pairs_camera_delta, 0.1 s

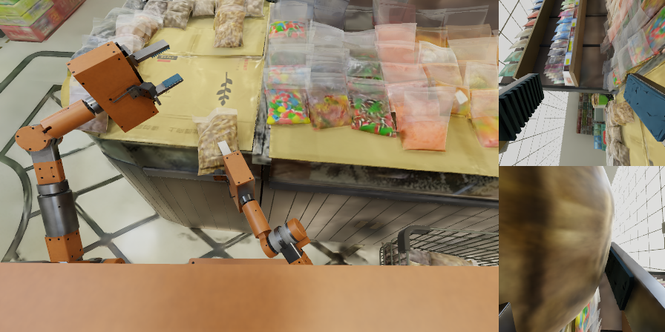R -71 -42 667, -40 -76 51, -2 -55 -83, 36. L -171 -216 503, 78 -58 24, 8 47 88, 73. Base. Camera 575, 0 -53 -85

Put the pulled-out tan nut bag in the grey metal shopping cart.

R: position x=+0 y=+0 z=+0 rotation rx=+0.0 ry=+0.1 rz=+0.0 grip=-36 | L: position x=+0 y=+0 z=+0 rotation rx=+0.1 ry=+0.0 rz=+0.0 grip=-1 | base forward=+0 left=+0 turn_left=+0.0
